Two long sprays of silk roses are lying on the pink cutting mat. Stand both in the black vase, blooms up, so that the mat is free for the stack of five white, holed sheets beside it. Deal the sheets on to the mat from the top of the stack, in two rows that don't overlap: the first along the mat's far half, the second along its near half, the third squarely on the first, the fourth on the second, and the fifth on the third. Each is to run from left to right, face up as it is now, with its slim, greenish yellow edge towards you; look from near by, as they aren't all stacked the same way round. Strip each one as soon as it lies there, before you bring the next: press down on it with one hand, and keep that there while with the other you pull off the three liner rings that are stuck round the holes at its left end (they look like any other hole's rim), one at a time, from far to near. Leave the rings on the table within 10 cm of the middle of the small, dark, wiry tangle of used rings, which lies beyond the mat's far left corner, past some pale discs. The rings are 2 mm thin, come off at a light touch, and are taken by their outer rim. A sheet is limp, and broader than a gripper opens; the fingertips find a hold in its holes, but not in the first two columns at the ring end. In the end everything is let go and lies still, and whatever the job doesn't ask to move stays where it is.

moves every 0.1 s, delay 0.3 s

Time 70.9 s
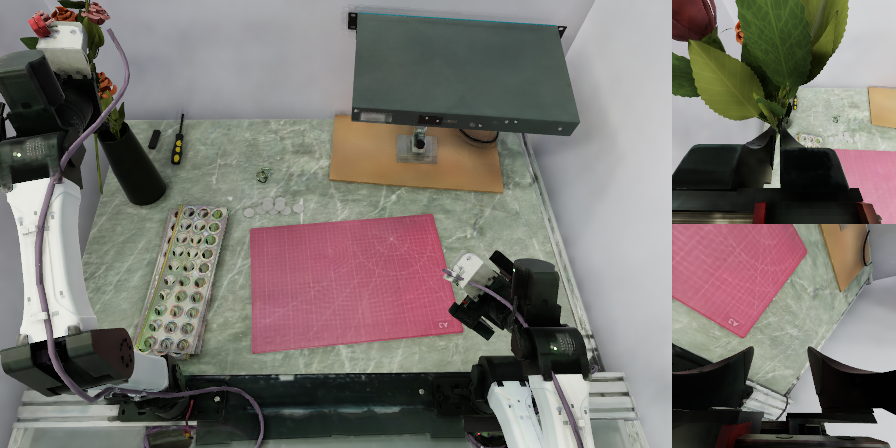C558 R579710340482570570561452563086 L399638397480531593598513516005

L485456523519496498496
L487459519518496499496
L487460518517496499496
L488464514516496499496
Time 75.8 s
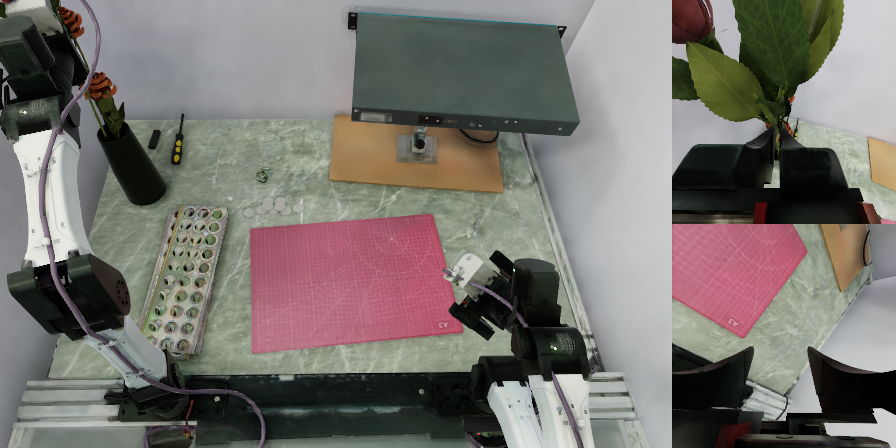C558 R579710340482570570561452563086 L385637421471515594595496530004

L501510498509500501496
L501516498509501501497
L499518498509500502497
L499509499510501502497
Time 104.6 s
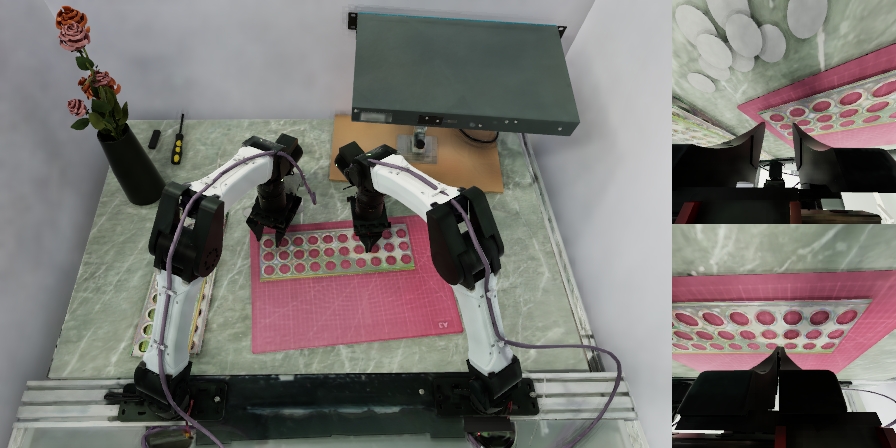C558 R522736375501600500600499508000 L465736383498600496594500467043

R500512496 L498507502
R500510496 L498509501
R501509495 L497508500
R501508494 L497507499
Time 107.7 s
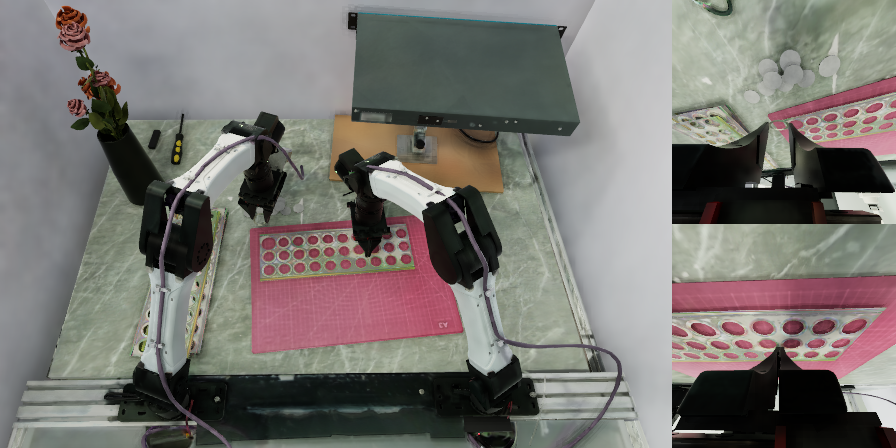C558 R522740375501600500600499508000 L459730397502599512596501473031

R500503497 L493487555520497495490
R500503497 L494488547517497496490
R500503497 L494487550518497496490
R500503497 L495486551519497496490
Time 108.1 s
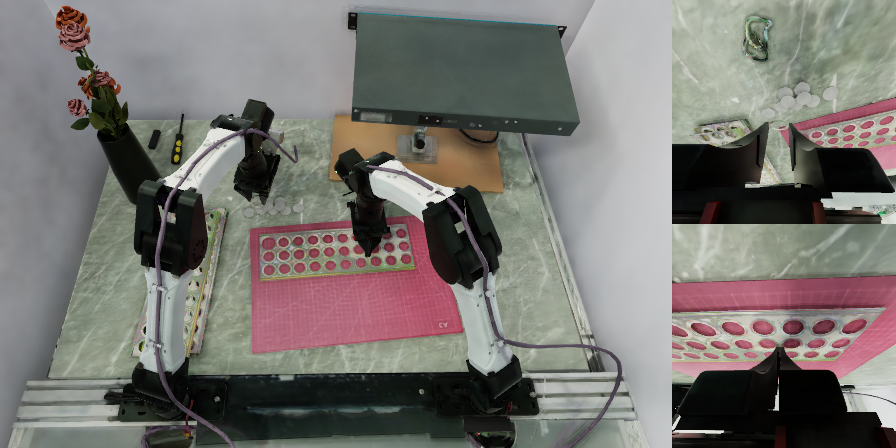C558 R522740375501600500600499508000 L457728408505596526597502476031

R500503497 L495485558522497495490
R500503497 L496485548519498496490
R500503497 L494485550519497496490
R500503497 L495484553520497495490
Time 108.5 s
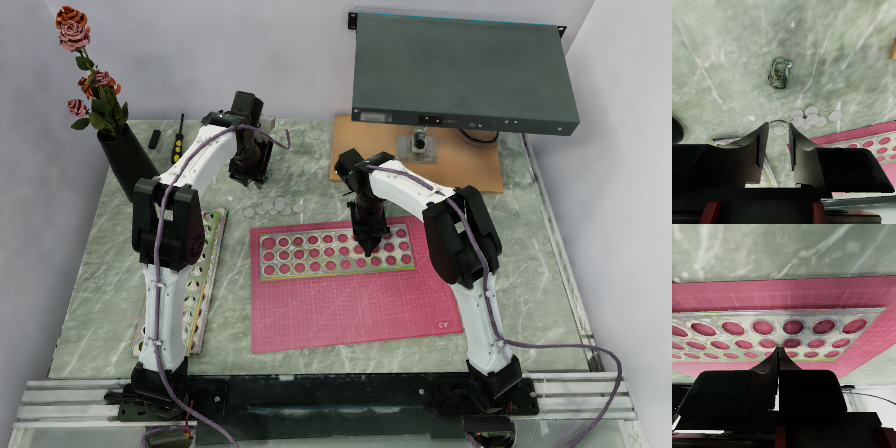C558 R522740375501600500600499508000 L453727421506592540598502481031

R500503497 L496484554521497495490
R500503497 L496490550519498496490
R500503497 L496495545516498496490
R500503497 L499499539513499497490
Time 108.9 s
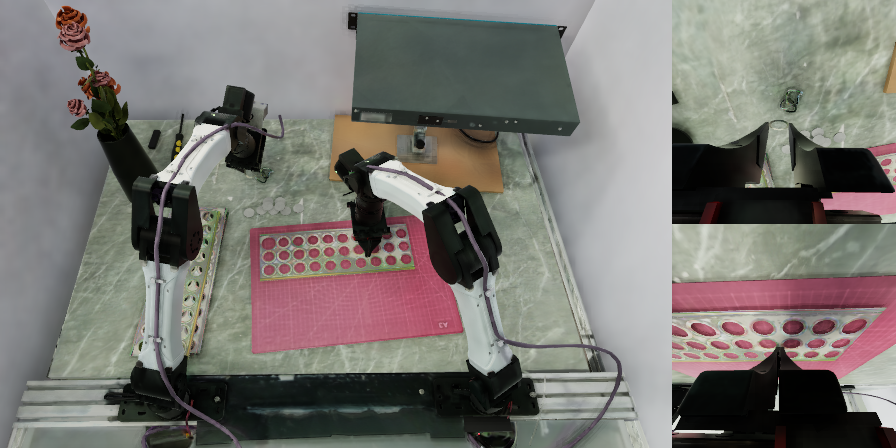C558 R522740375501600500600499508000 L450728432507586551599502484031

R500503497 L501503533511500497490
R500503497 L503500526509501498490
R500503497 L503496523509501498490
R500503497 L504489520509501498490
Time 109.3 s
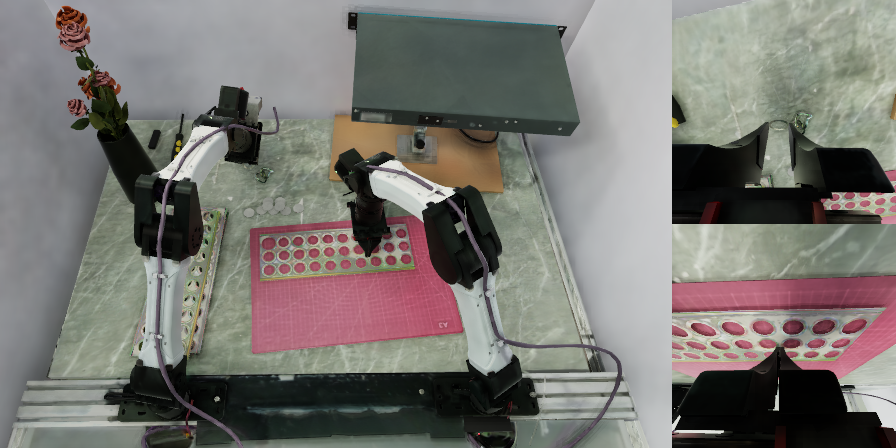C558 R522740375501600500600499508000 L447732439506582557599501487031

R500503497 L504485519509501498490
R500503497 L504483517508501498515
R500503497 L504484516508501498515
R500503497 L504484515507501498513
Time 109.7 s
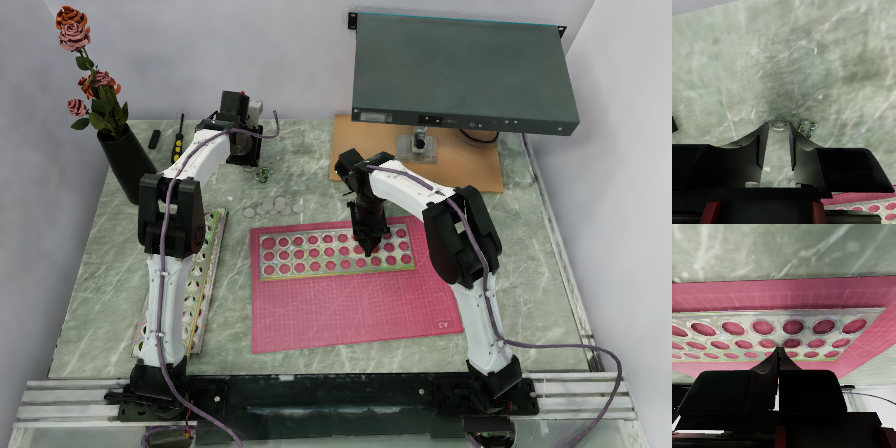C558 R522740375501600500600499508000 L447735441506582557599502487031

R500503497 L504485515507501498500
R500503497 L504486513506501498500
R500503497 L503491509505501498500
R500503497 L502497504
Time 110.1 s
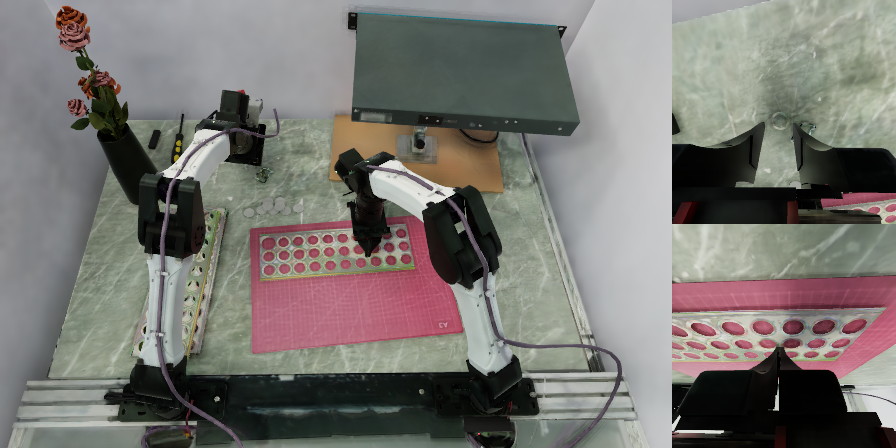C558 R522740375501600500600499508000 L447734442506580559599502487044

R500503497 L502490495499501500500
R500503497 L502481487497501500500
R500503497 L505481471492502502500
R500503497 L508479458488503503500
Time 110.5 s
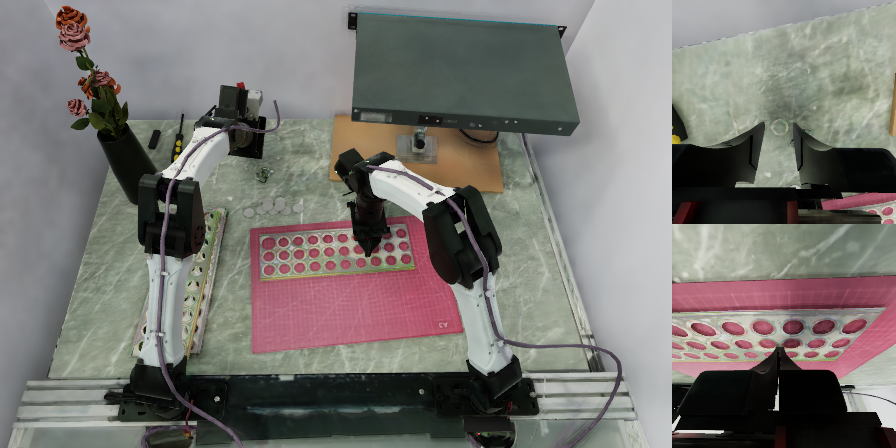C558 R522740375501600500600499508000 L448731446508577564599501486044

R500503497 L510477456488503503500
R500503497 L510477450487503503500
R500503497 L514483444486504504500
R500503497 L515492437483505505500
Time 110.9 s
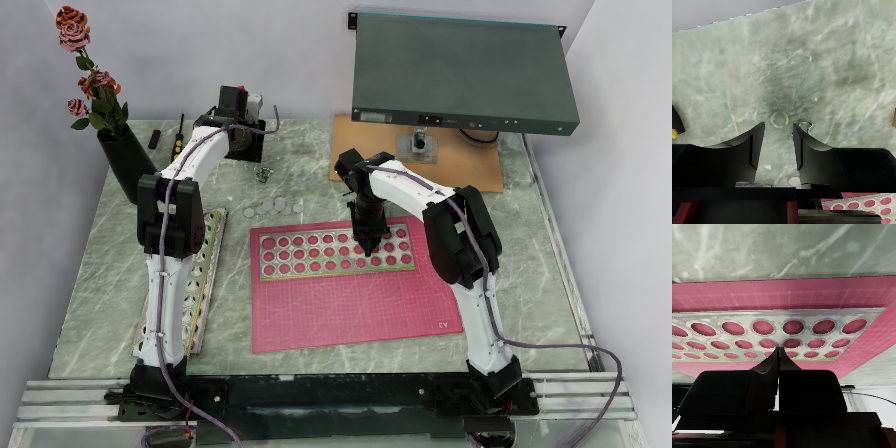C558 R522740375501600500600499508000 L447731441508581558599501486044

R500503497 L512496446485504504500
R500503497 L510495446484504505500
R500503497 L508494444484503505500
R500503497 L508494437482503506500
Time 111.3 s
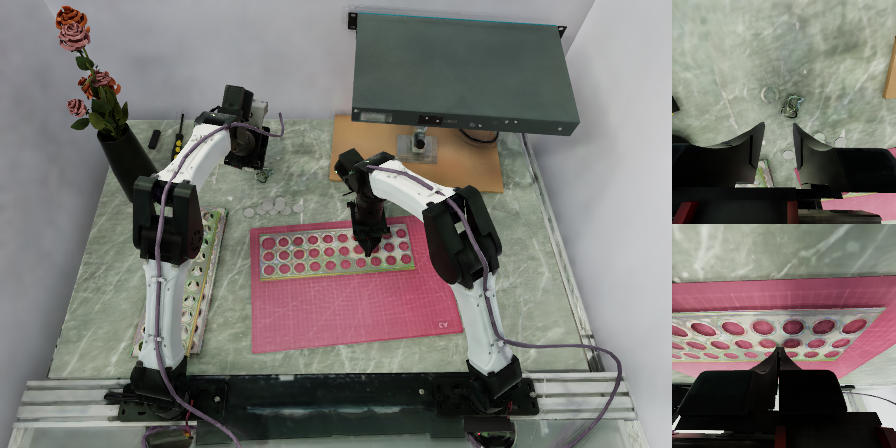C558 R522740375501600500600499508000 L451728430508587548598501482044

R500503497 L508491445485503505500
R500503497 L508490445485503505500
R500503497 L508492443485503505500
R500503497 L507494435482503506500
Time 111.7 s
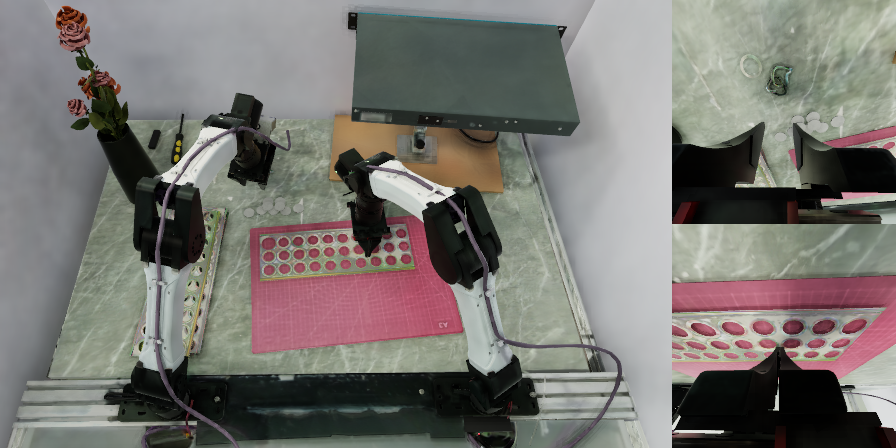C558 R522740375501600500600499508000 L454730418507593536597501477044

R500503497 L505493443485502505500
R500503497 L506492443485502505500
R500503497 L505492442484501505500
R500503497 L506492436482502506500
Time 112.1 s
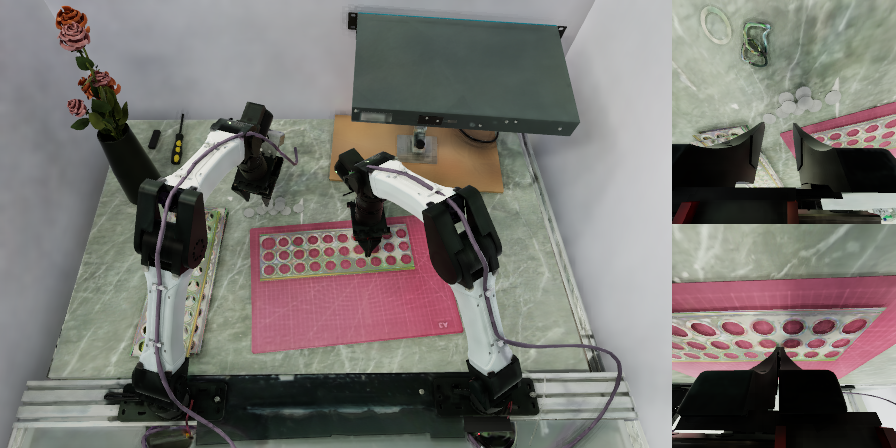C558 R522740375501600500600499508000 L458731406506597524596501473044

R500503497 L505491445485501505500
R500503497 L505493443486501505500
R500503497 L505494440487500505500
R500503497 L503493444488500504500
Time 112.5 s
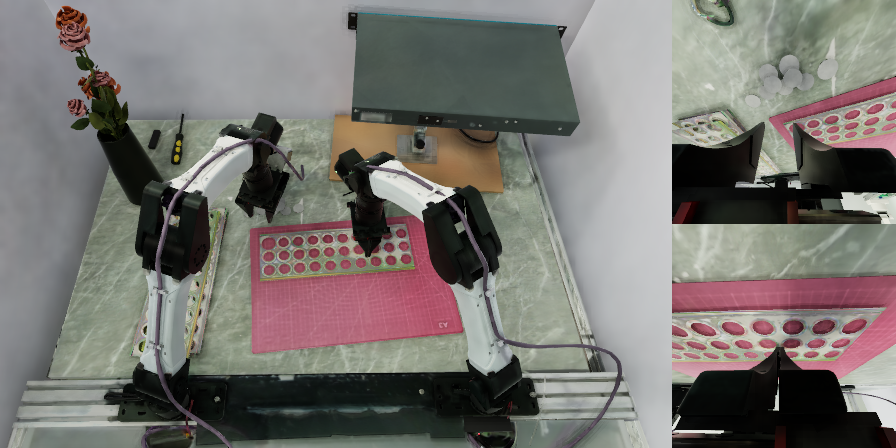C558 R522740375501600500600499508000 L460731395503599512595501469044

R500503497 L505495447491500503500
R500503497 L505496451494499502500
R500503497 L502496460495498502500
R500503497 L503497468497498502500
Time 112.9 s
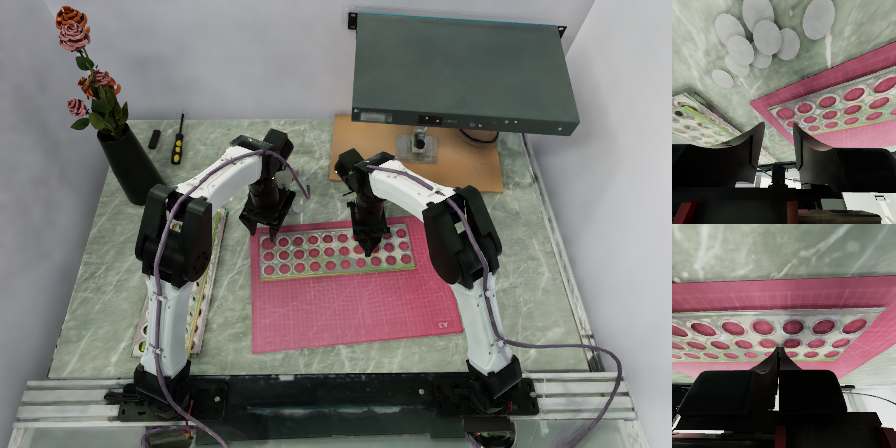C558 R522740375501600500600499508000 L463733384500600503594501466044

R500503497 L503499475
R500503497 L500504477498498501500
R500503497 L499505480498498501500
R500503497 L499504487
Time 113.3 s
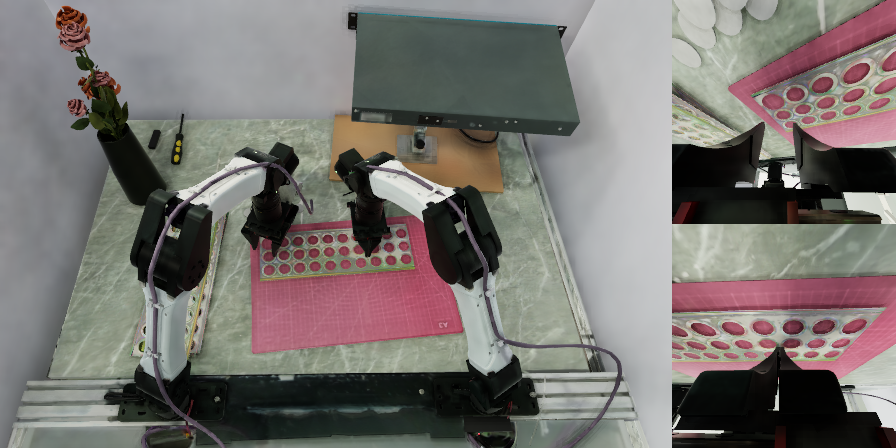C558 R522740375501600500600499508000 L465735375500600500594500466044

R500503497 L499503489
R500503497 L498502491498499502500
R500503497 L497503490496498502500
R500503497 L496503489496498503500
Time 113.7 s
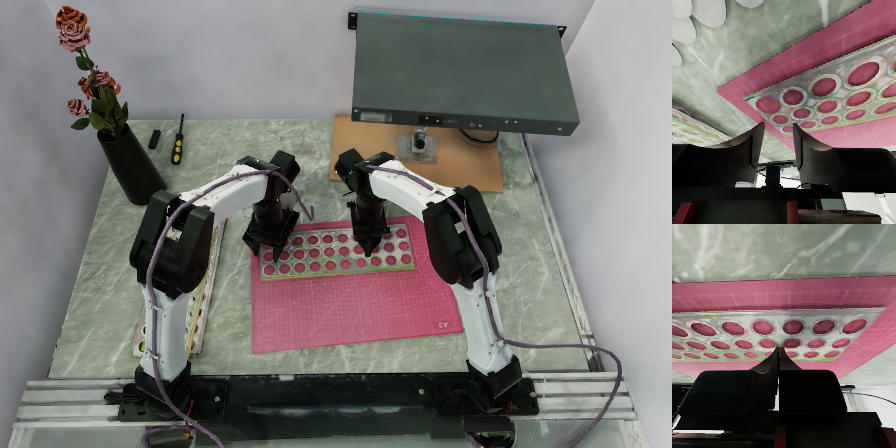C558 R522740375501600500600499508000 L465738375500600501594500466044

R500503497 L496505490495499503500
R500503497 L497506491495499503500
R500503497 L497506491495499503500
R500503497 L498504492495499503500
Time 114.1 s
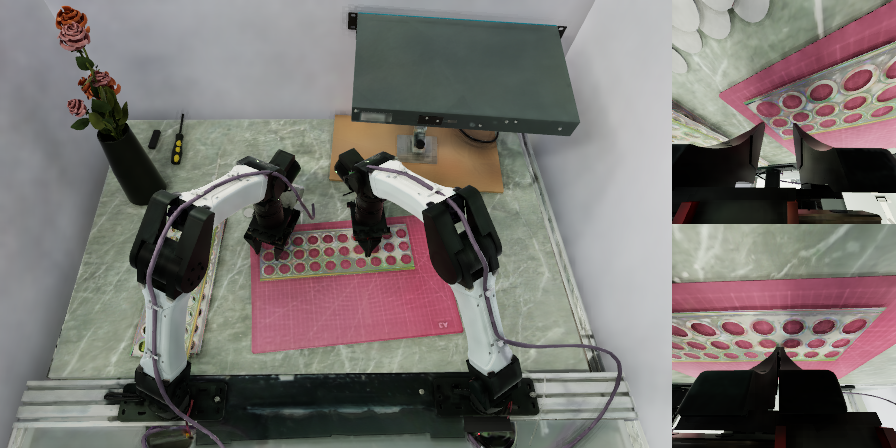C558 R522740375501600500600499508000 L466738376501600503594500466044

R500503497 L498504492496499503500
R500503497 L498504492496499503500
R500503497 L497504492496499502500
R500503497 L497504492496499502500
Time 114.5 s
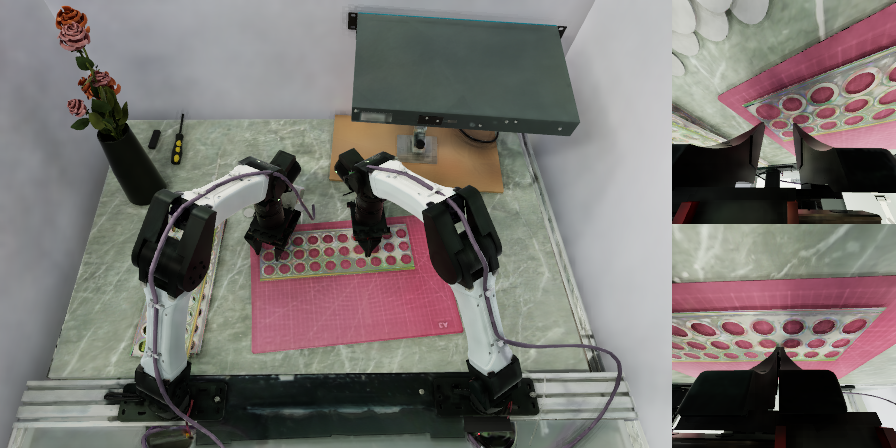C558 R522740375501600500600499508000 L466739376501600502594500466044

R500503497 L497504492496499502500
R500503497 L498504492496499502500
R500503497 L498504492496499502500
R500503497 L497504492497499502500
R500503497 L498504493497499502500
R500503497 L498504493497499502500
R500503497 L497504493497499502476
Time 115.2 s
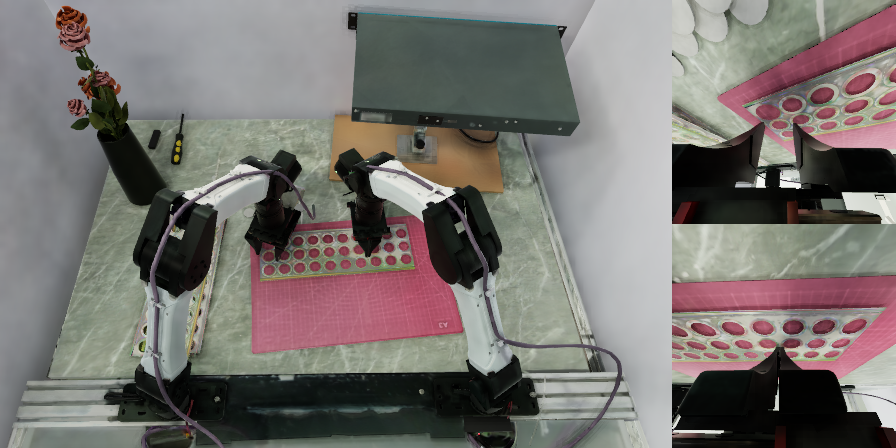C558 R522740375501600500600499508000 L466739376500600501594500466044

R500503497 L497504493497499502476
R500503497 L497504493497500502482
R500503497 L497504493498500502490
R500503497 L497504493498500502490
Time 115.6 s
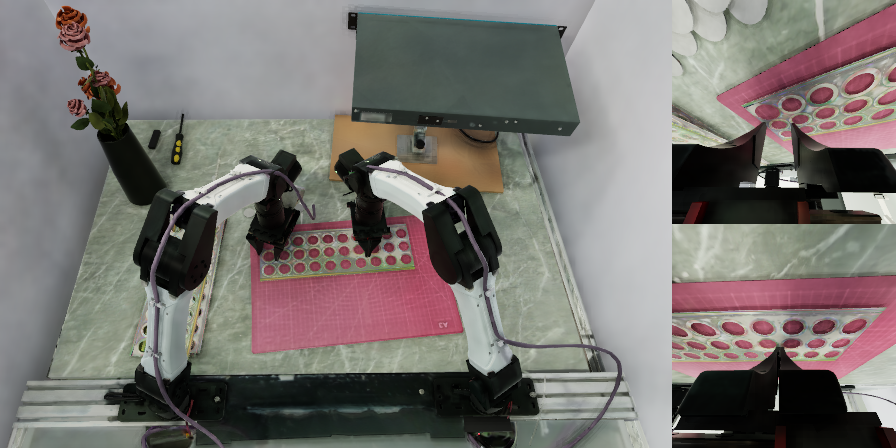C558 R522740375501600500600499508000 L466739376501600500594500467034

R500503497 L497504494498500502490
R500503497 L497496494498500502490
R500503497 L497489495498500502490
R500503497 L497482496
R500503497 L498475498
R500503497 L498469502500499501490
R500503497 L499466506501500500490
R500503497 L500469521507500498490
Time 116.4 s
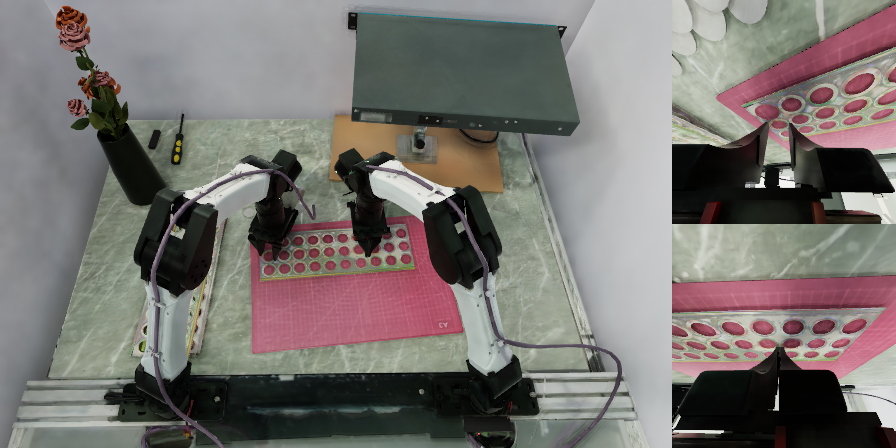C558 R522740375501600500600499508000 L466738375500600500594500467030

R500503497 L501472535512500497490
R500503497 L500479531511500497490
R500503497 L498484537512500497490
R500503497 L499486542515500497490
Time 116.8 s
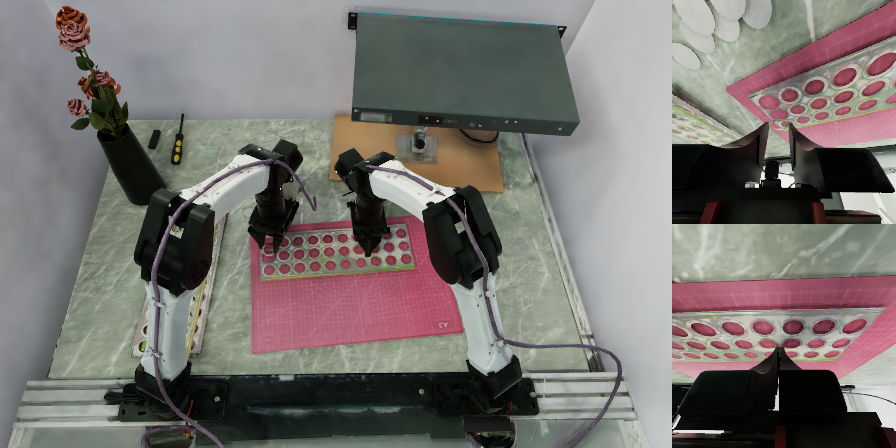C558 R522740375501600500600499508000 L467732378501600501595499468030

R500503497 L501485551518501496490
R500503497 L502482558521501495490
R500503497 L502480561522501495490
R500503497 L502480560522501495490
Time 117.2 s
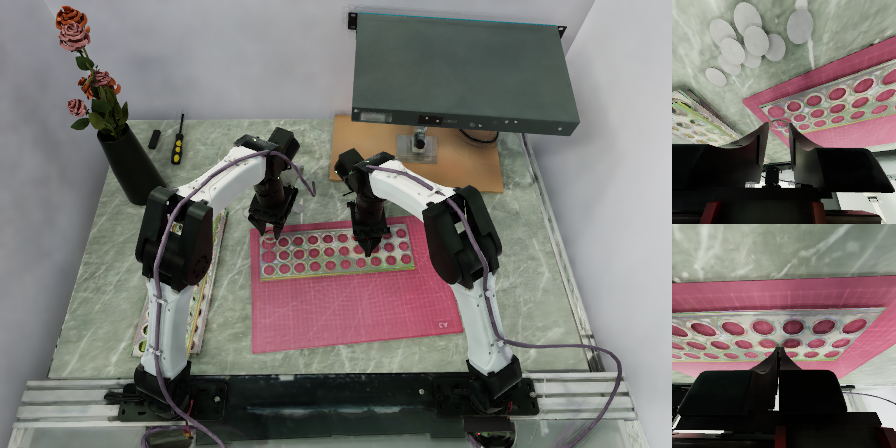C558 R522740375501600500600499508000 L467731386503600508595499470030

R500503497 L503480561523501495490
R500503497 L503479562523501495490
R500503497 L503478562523501494490
R500503497 L503476564524501494490
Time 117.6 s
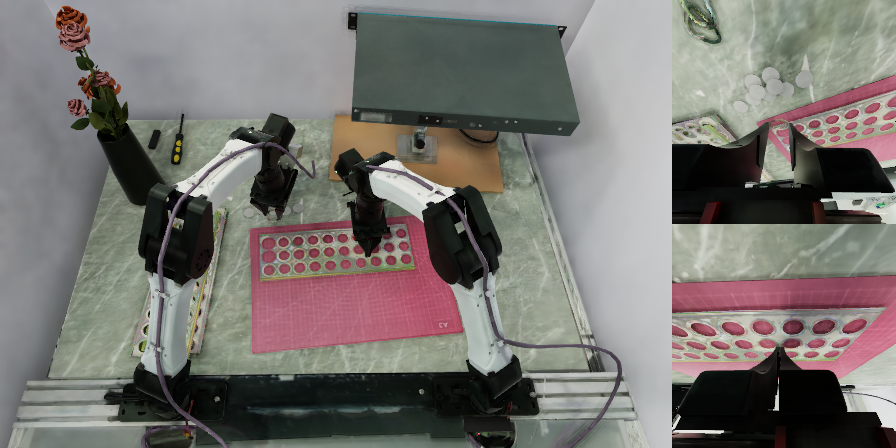C558 R522740375501600500600499508000 L467730400507597522596499471030

R500503497 L503474564524501494490
R500503497 L504472563524501494490
R500503497 L505474564525501494490
R500503497 L505475565525501494490
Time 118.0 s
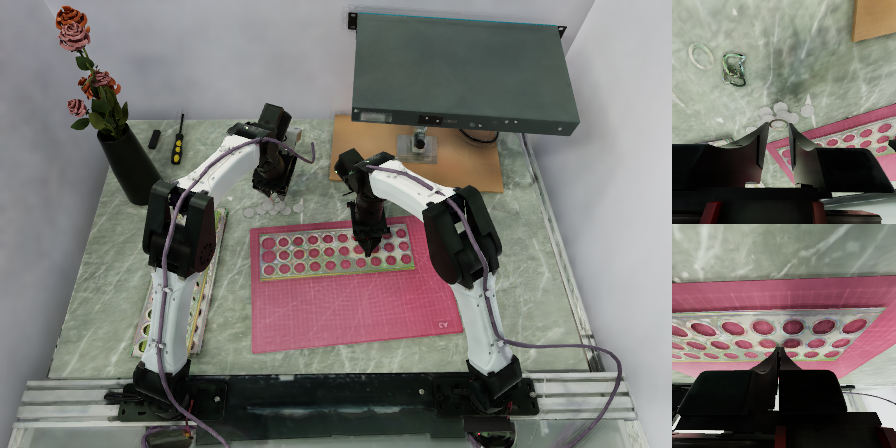C558 R522740375501600500600499508000 L468730413511593536596499472030

R500503497 L504475552521501496490
R500503497 L503480544518501497490
R500503497 L502483537515501497490
R500503497 L502487533513502498490
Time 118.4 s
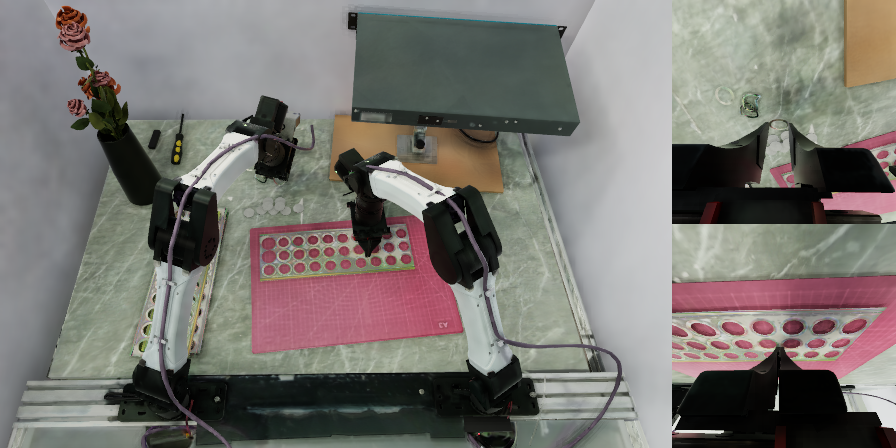C558 R522740375501600500600499508000 L469731427514586549596499473030

R500503497 L501490532512501498490
R500503497 L500488527511501499490
R500503497 L501484524510501498490
R500503497 L501477522511502498490
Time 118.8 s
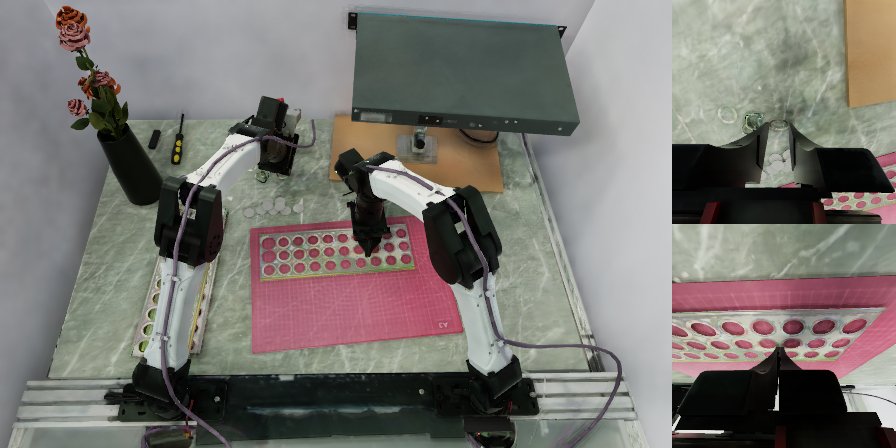C558 R522740375501600500600499508000 L469734434515583554596500474030

R500503497 L501478519510502499490
R500503497 L500478518509502499515
R500503497 L500478516509502499515
R500503497 L500478516508501499513
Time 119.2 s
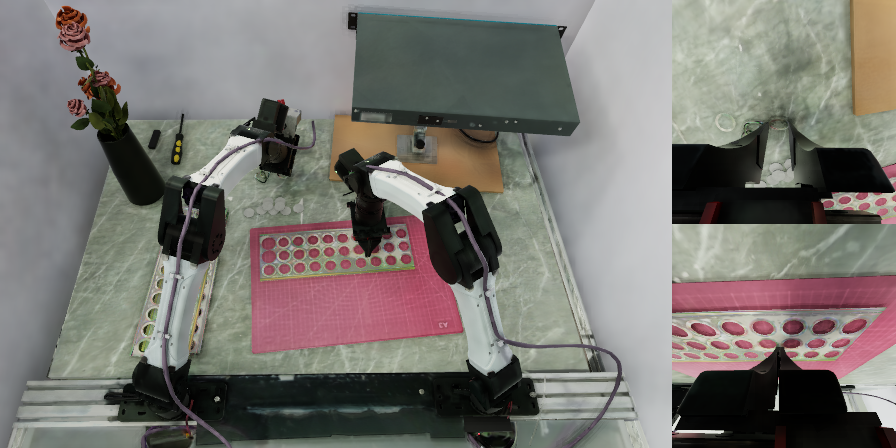C558 R522740375501600500600499508000 L469737436515582555596500474031

R500503497 L500476516509501499500
R500503497 L500477514508501499500
R500503497 L500482511506501499500
R500503497 L500486506504501499500
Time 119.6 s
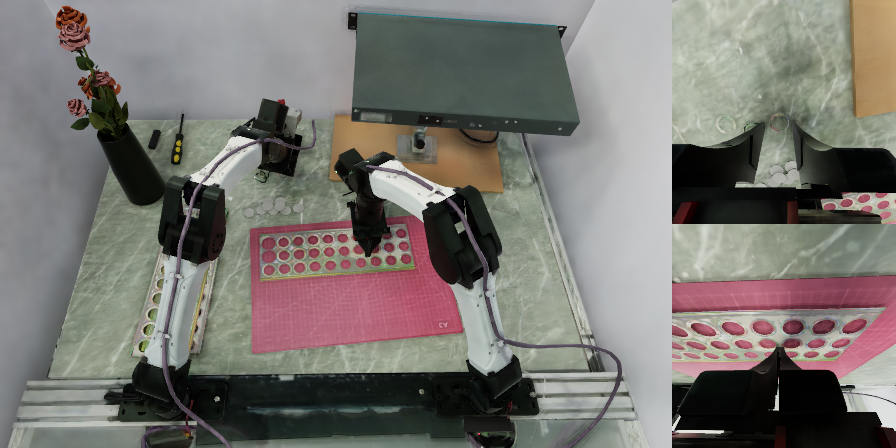C558 R522740375501600500600499508000 L469737437516581556596500473044

R500503497 L501478498502501499500
R500503497 L501472490500500500500
R500503497 L501471474495501501500
R500503497 L500470459491501502500
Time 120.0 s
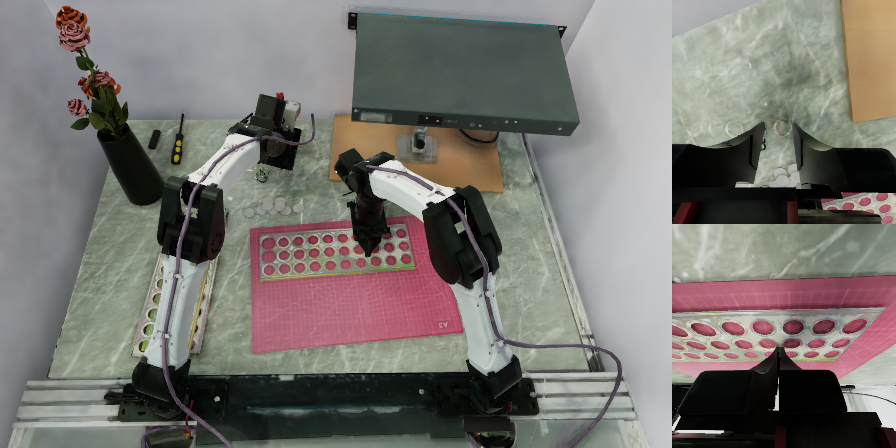C558 R522740375501600500600499508000 L469734440516578560596501472044

R500503497 L501474461491501502500
R500503497 L499486452487500503500
R500503497 L500501445484501505500
R500503497 L500513434479501506500
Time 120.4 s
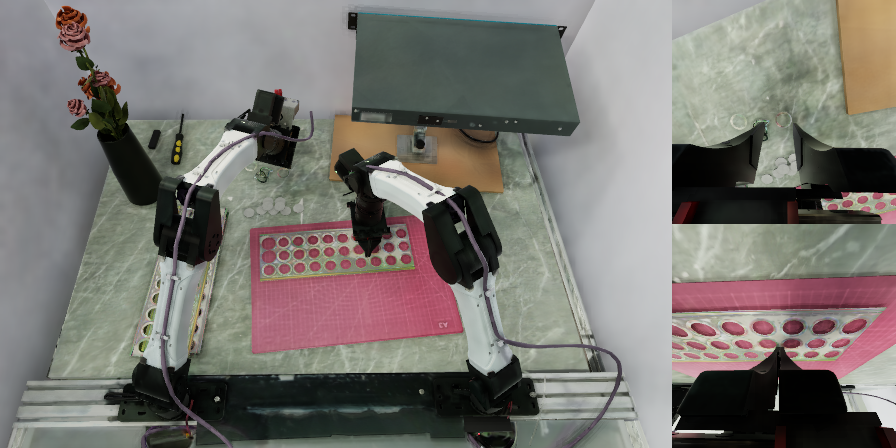C558 R522740375501600500600499508000 L468728437516579559596501472044

R500503497 L501512444482501505500
R500503497 L501507445483500505500
R500503497 L499503444484499505500
R500503497 L497503436482499506500
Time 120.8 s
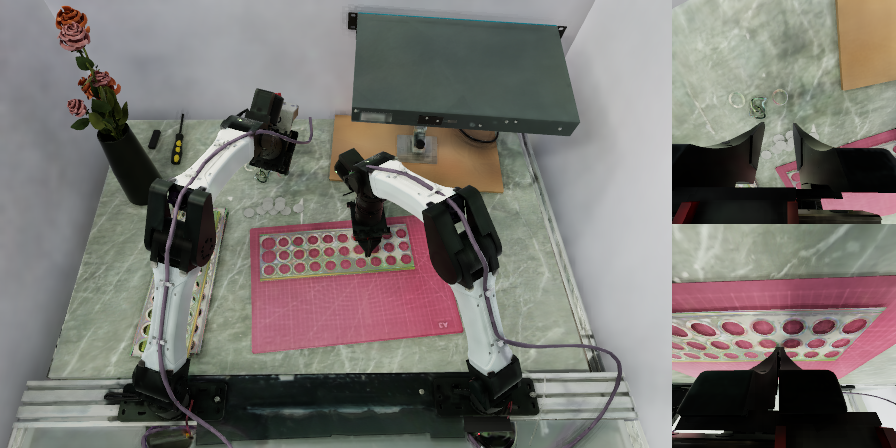C558 R522740375501600500600499508000 L468726424514587548595501470044

R500503497 L498501447485499505500
R500503497 L498501447485499505500
R500503497 L496504444483498505500
R500503497 L494507434480498507500
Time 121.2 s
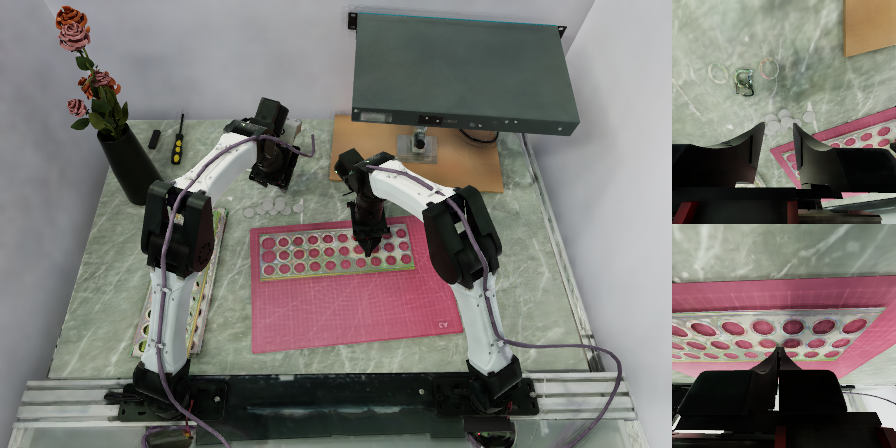C558 R522740375501600500600499508000 L468727415512591539595501469044

R500503497 L496504444483498506500
R500503497 L496503443484499506500
R500503497 L495502441483499506500
R500503497 L493503433481499507500
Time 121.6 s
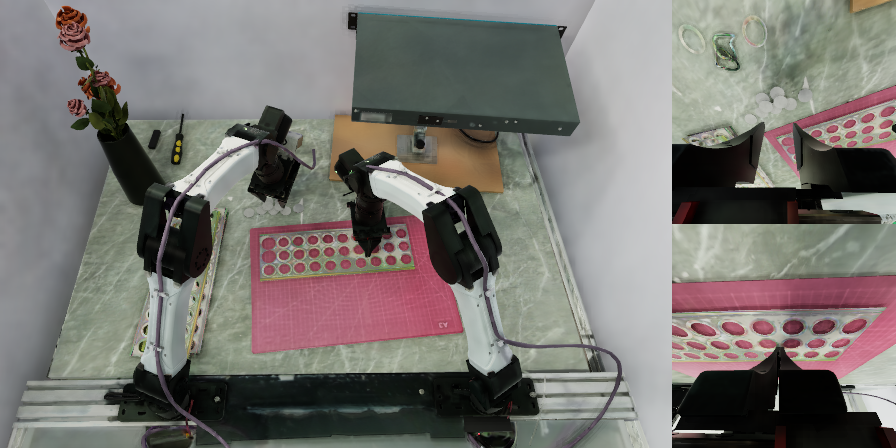C558 R522740375501600500600499508000 L468728404509595529595500468044

R500503497 L495501445484499506500
R500503497 L495502443484499506500
R500503497 L494503440483498506500
R500503497 L493504437483498507500
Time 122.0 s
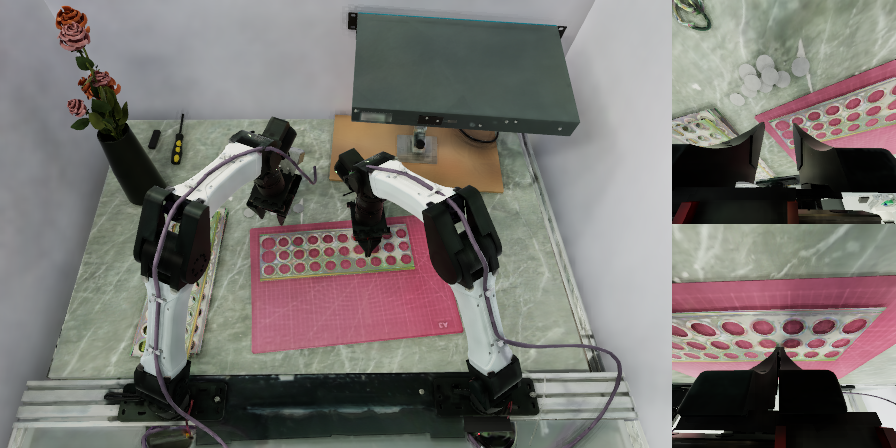C558 R522740375501600500600499508000 L467729393506598518594500467044

R500503497 L493505435484498506500
R500503497 L494505436486498505500
R500503497 L494507439489498504500
R500503497 L496507446492498503500
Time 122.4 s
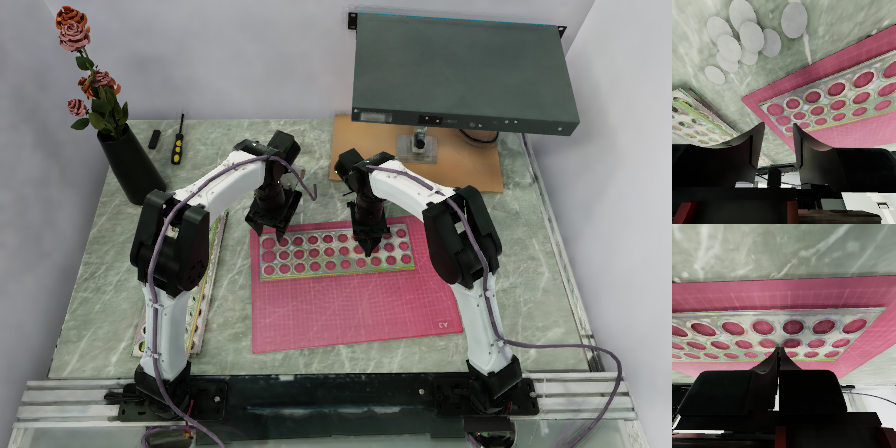C558 R522740375501600500600499508000 L467730382502600509594501466044

R500503497 L498509459495498502500
R500503497 L499511469496498502500
R500503497 L498513478496497502500
R500503497 L497514482495497502500
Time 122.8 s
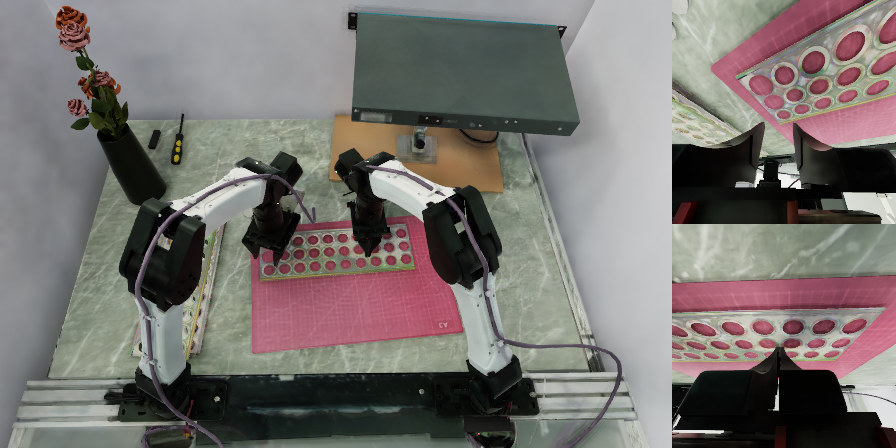C558 R522740375501600500600499508000 L466732368500600502594501466044

R500503497 L497513484495498502500
R500503497 L496513486495498502500
R500503497 L496514486494498503500
R500503497 L495515486493498503500
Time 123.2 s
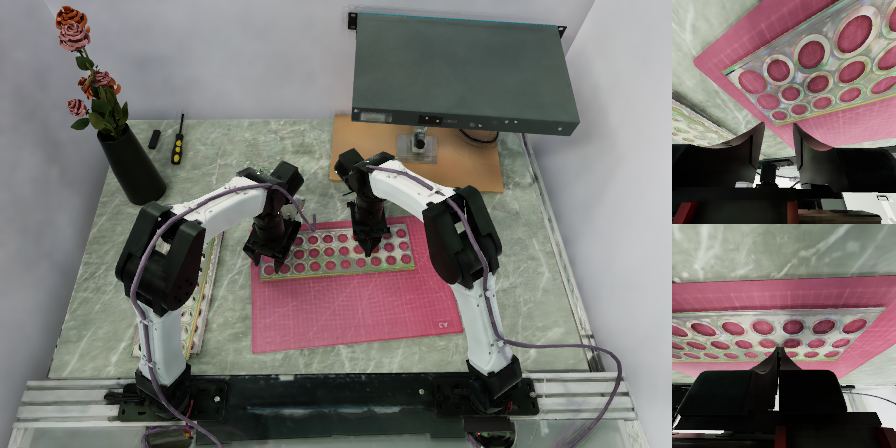C558 R522740375501600500600499508000 L467735367501600503594501466044

R500503497 L494515484492499504500
R500503497 L494516484491499504500
R500503497 L495516485491499504500
R500503498 L495515486491499504500
